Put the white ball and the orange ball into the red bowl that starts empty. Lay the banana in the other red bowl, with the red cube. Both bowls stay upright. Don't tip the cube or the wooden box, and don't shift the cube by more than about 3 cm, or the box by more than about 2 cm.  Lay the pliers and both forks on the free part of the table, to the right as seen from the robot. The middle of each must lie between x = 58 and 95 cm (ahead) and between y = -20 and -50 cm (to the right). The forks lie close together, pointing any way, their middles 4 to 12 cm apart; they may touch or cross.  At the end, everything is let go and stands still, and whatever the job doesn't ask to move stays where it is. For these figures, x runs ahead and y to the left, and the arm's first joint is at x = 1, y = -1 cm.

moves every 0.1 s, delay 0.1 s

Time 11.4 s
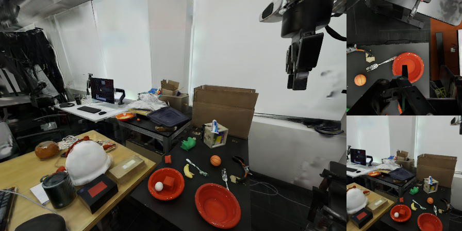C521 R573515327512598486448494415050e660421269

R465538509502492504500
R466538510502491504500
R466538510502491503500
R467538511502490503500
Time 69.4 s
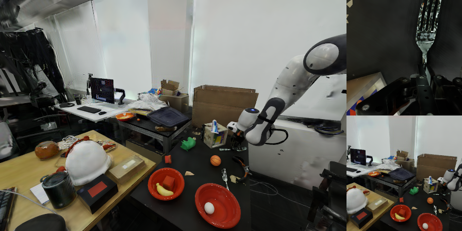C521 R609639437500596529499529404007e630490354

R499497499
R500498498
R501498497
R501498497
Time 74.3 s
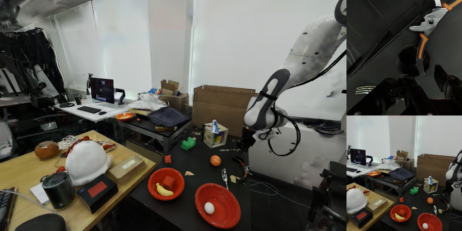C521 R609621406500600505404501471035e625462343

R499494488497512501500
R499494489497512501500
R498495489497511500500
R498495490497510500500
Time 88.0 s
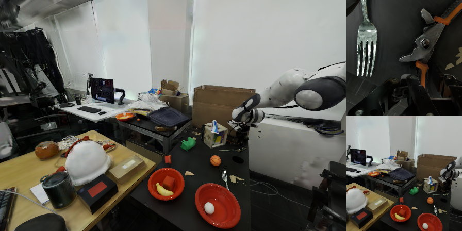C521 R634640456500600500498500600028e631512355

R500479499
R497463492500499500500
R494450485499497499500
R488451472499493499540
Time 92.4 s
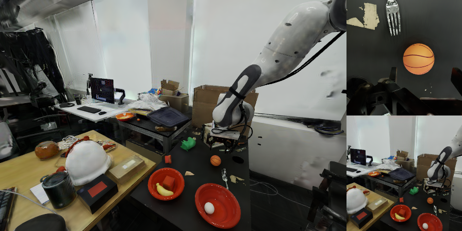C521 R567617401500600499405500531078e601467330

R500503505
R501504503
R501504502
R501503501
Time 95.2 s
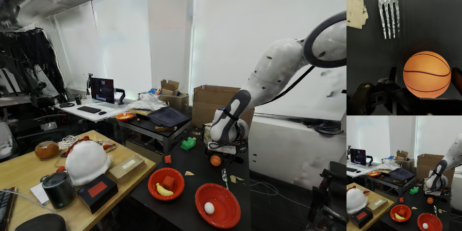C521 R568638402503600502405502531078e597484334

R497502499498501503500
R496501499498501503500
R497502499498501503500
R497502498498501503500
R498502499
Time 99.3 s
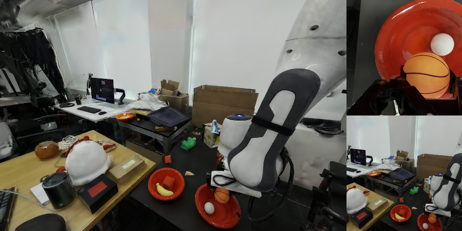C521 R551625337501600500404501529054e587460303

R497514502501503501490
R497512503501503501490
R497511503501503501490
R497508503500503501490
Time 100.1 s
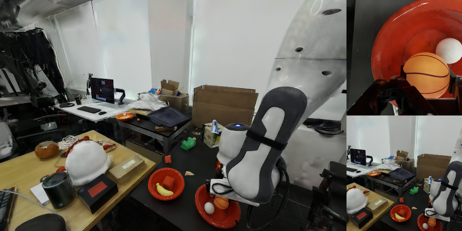C521 R551631337501600500405501530054e584466304

R499501502
R498499502
R497498502
R498498502
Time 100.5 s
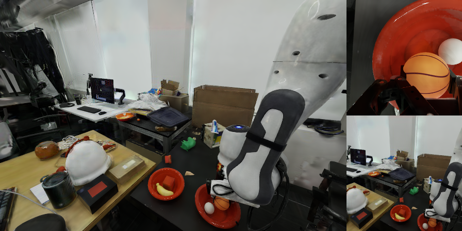C521 R551632337501600500405501531054e584467305

R499499502
hold
hold
hold
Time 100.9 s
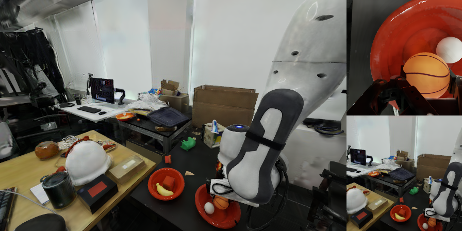C521 R551632337500600500405500532054e585467306

hold
hold
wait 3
R500499500501500499515
R500499500501500499515
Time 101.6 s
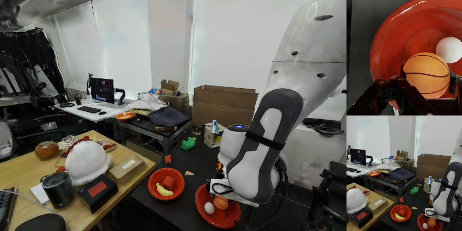C521 R551632337500600500405500532054e585467306

R500499500501500499515
R501499500501499499510
hold
hold
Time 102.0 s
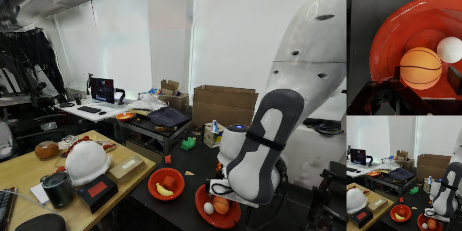C521 R551632337500600500405500532069e585467306

hold
hold
hold
hold
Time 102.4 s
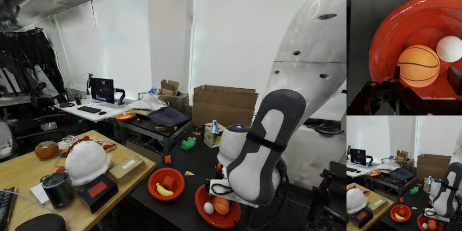C521 R551632337500600501405500532069e584467305

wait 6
R500490500
R500480500
R505469507499500500463
R511460513499499500463
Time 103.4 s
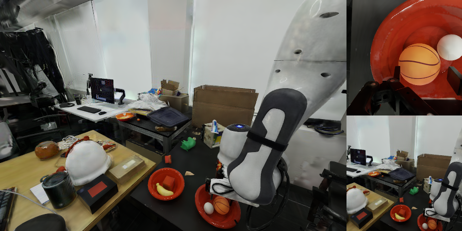C521 R551629338500600502405500532066e586464305

R519463521499497500465
R525468527498495500476
R529479531498492500486
R531486535498491500500
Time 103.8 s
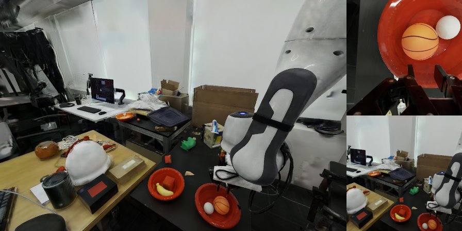C521 R556621346501600503405500530031e590458306

R530492535498491500500
R526495530498491500500
R520496524498492501500
R511496514498494501500
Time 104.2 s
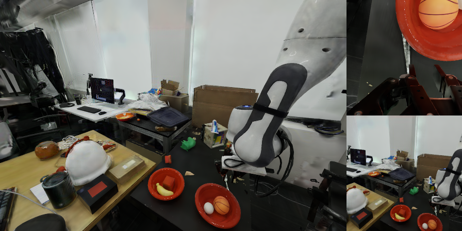C521 R565620356501600503403501524031e595456313

R507496511498494501500
R504495508498495502500
R504495508498495502500
R504495509498496502500
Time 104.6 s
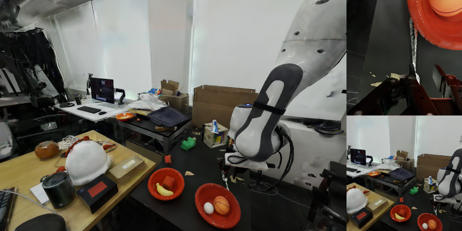C521 R568620360502600502402501521031e597456316

R504496509498496502500
R503496508498496502500
R503496508498496501500
R502496508498496501500
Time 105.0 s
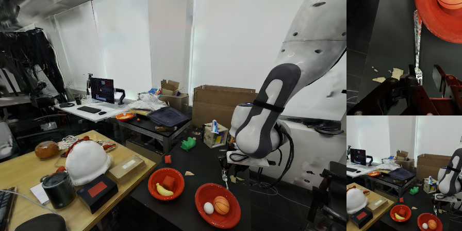C521 R570619362502600502402501519031e598456317

R500496506498497502500
R498496505498497502500
R497497503498497502500
R496497502498498502500
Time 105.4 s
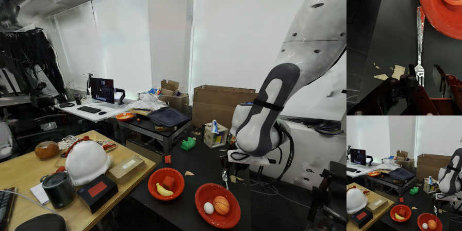C521 R572619363502600502402501519031e599456318

R496497501498498502500
R496497501498498501500
R496497502
R497498502
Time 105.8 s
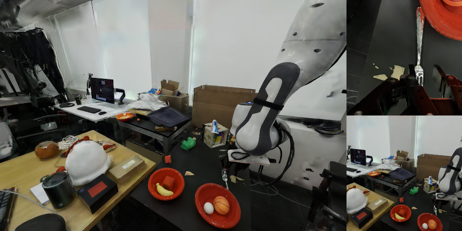C521 R571619363501600501401501517031e600456319

R497499501
hold
hold
hold
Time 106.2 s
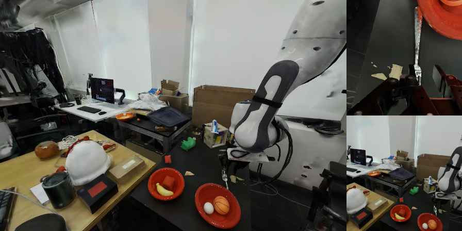C521 R570618364500600500401500516031e600456320

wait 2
R499510501
R498519502
R497532502500499500500
R498541503
R498537504
R499537506
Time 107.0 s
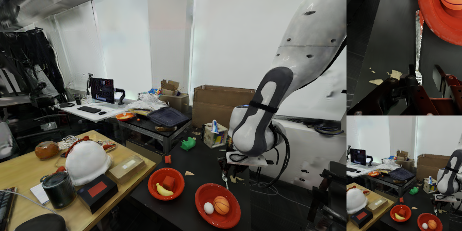C521 R570625362501600498401502516031e598460322

R498533507503500501500
R497530507503500502500
R497526507504500502500
R497523506503500502500
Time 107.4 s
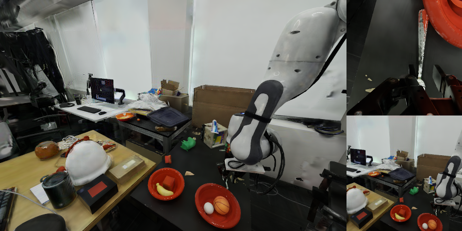C521 R570632362501600498401501515031e597467325

R498520506503500501500
R498518506503500501500
R498517506503500501500
R500516504503500501500
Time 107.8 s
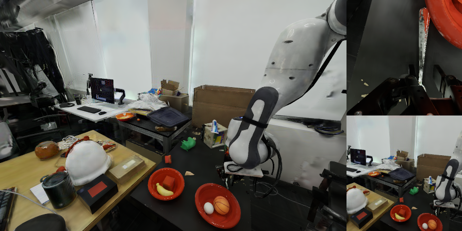C521 R570636363501600497401502515031e596470327

R501516503503500501500
R502514502503500501500
R501511503504500501500
R500509504504500501500
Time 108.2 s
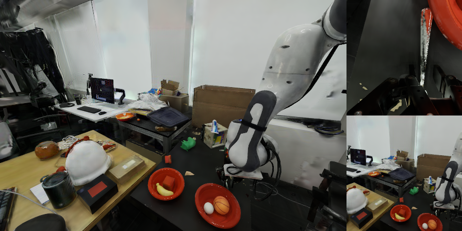C521 R570638362501600498401502515031e595472327

R500507504503500501500
R500506504503500501500
R500506504503500501500
R500506503
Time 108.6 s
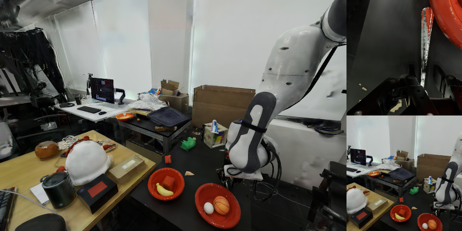C521 R570639363501600499401501515031e595473327

R500505502
R500503501
hold
hold
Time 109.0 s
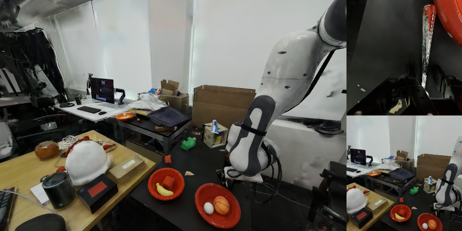C521 R570641363501600501401500515031e595475328

R499498501
hold
hold
hold
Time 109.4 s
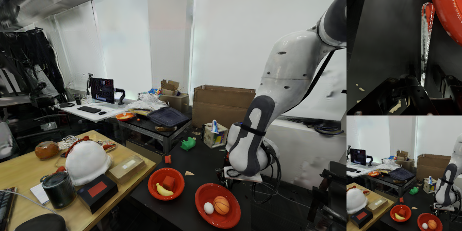C521 R570640363500600501401500515031e595475328

R501499499
R501499499
R501499499
R501499499
R501499499
R501499499
R501499499
R501499499
R501499499
R501499499
R501499499
R501499499500500500469
R501498499500500500469
R501498499500500500471
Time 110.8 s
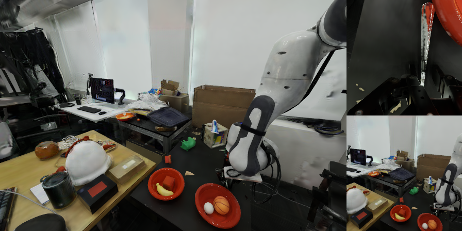C521 R570640363500600501401500515018e595475328

R501498499500500500482
R500498499500500500492
R500498499500500500493
R500498500500500500493
hold
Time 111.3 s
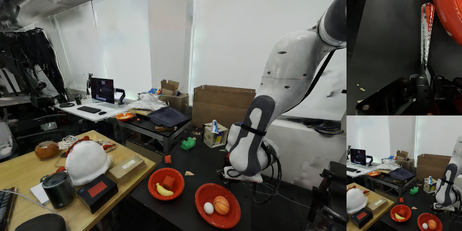C521 R570640363500600501401500515007e595475328

hold
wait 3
R506498507
R513495514
R518479520
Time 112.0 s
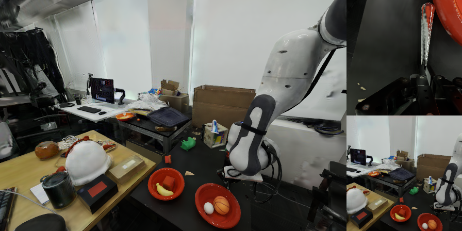C521 R571640364500600501401500515007e596473328

R520464523
R519462528500496500493
R516465531500492500493
R514476531500485499493
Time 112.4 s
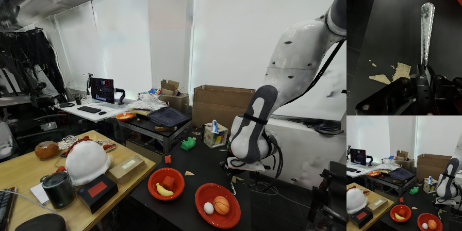C521 R576631373499600502401499513007e601468330

R514487531501479499493
R513495529501475498493
R512500528501474498493
R509502528502473498493
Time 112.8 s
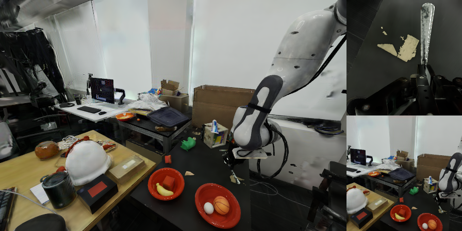C521 R581627382499600503401500489007e607464333

R507503529502472498493
R505504529502472498493
R505505528502472498493
R504506528502472498493
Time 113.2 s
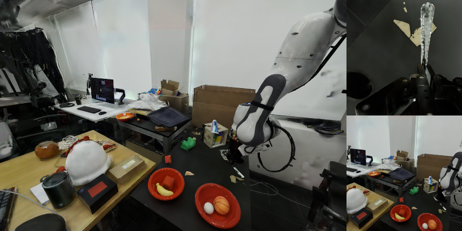C521 R583625388500600505406501465007e610464336

R504508527502472498493
R503509527502473498493
R503510527502473498493
R502511527502472498493
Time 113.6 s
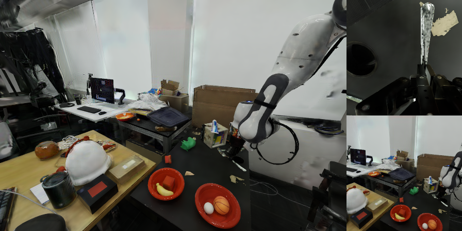C521 R586624395500600507419504442007e614465339

R502511527502472498493
R502511527502472497493
R502511527502472497493
R502511528502472497493
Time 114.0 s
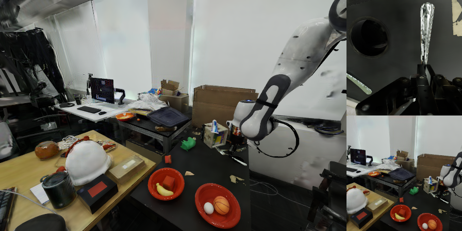C521 R588624401500600509438507422007e618466342

R502511528503473497493
R503511529503473497493
R504512530503473497493
R504513531502472497493
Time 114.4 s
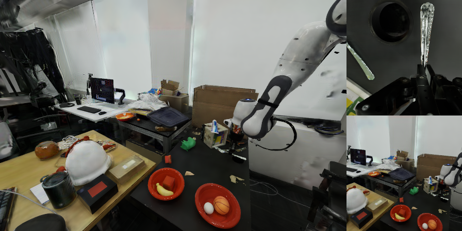C521 R590624408500599512461511409007e622468345

R504513533502472496493
R504516537502472496493
R504519540503473496493
R503526538502480497493
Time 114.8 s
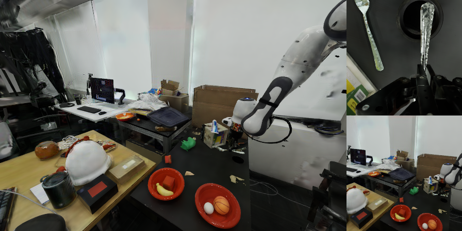C521 R593624417500599514488513402007e627472348

R502531534501488498493
R500532529501493499493
R497530523501496500493
R495528517
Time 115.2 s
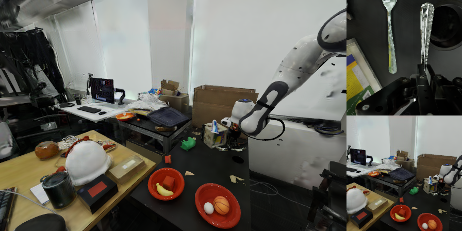C521 R595629424500599514497514401007e630478351

R495526513
R495524510
R495523508
R496521507
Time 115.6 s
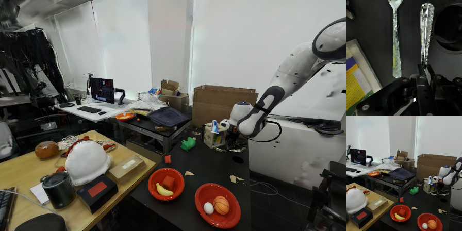C521 R595633426499599514497514401007e630483353

R497520505
R498520503
R498519503
R498516503
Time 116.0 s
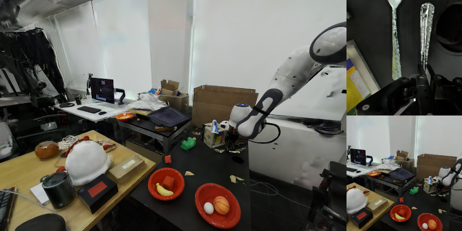C521 R595636426499599514497514401007e630485353

R498514504
R498512504
R498512504
R498511504
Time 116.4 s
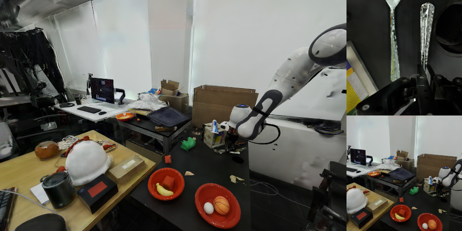C521 R595637426499599514498514401007e630486354

R498511504
R498508503
R498505502
R498501502
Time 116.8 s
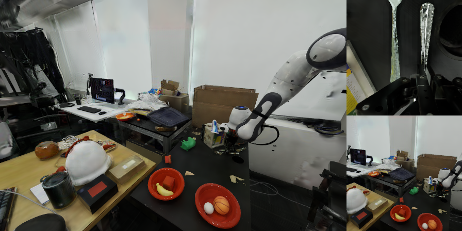C521 R595640427500599514500514401007e630489354

R498498501
R498497500
R499497499
R500498498
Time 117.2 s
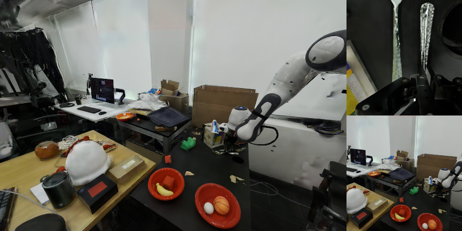C521 R594640428500599515499515401007e630489354

R501498498
R501498498
R501498498
R501498498
R501498498
R501498498
R501498498
R501498498
R501498499
R501498499
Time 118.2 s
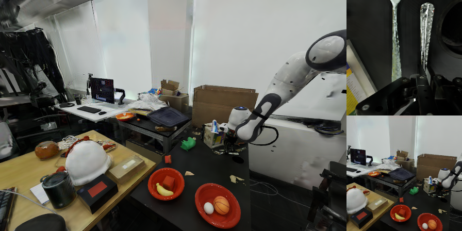C521 R594640427499599515499515401007e630489354

hold
hold
hold
hold
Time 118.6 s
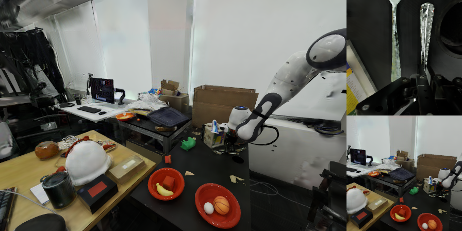C521 R594639427499599515499515401007e630489354

hold
hold
R500501501500500500520
R500501501500500500520
R500501501500500500519
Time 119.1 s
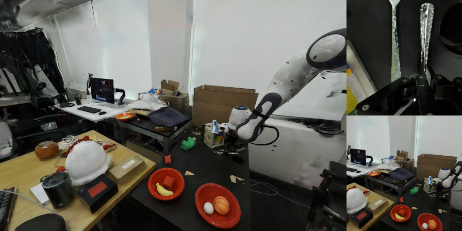C521 R594639427499599515499515401017e630488354

R500501501500500500509
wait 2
R500493499
R500486498
R500472496
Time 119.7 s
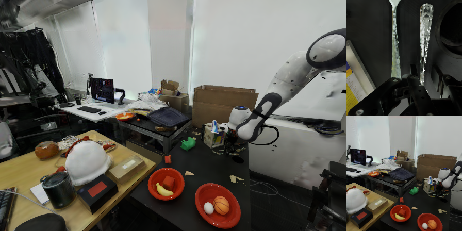C521 R594639427499599515499515401027e630487354

R500460493
R500449490
R501442486
R502439483498500499540
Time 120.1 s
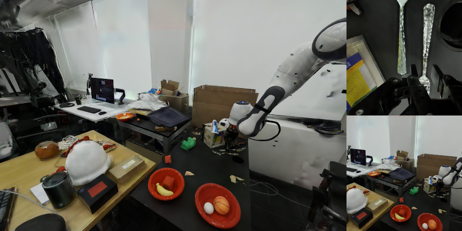C521 R594628428498599517499517401027e631479352

R503438480498501499540
R504455481497501498540
R505472483497501498540
R504488486496501498539
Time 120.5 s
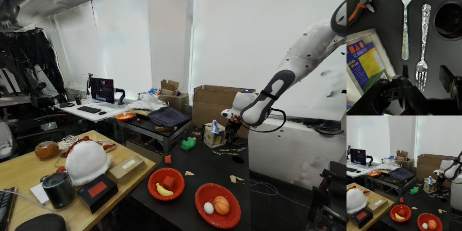C521 R593613426498598518499518402059e632467348

R503497488496501499529
R502500491497501499520
R502500494497501499510
R501499496
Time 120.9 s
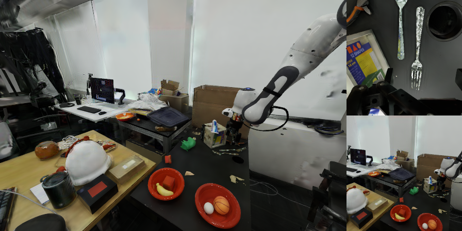C521 R594613424499599516499516401088e633465347

R500498498
R499497500
R499498501
hold
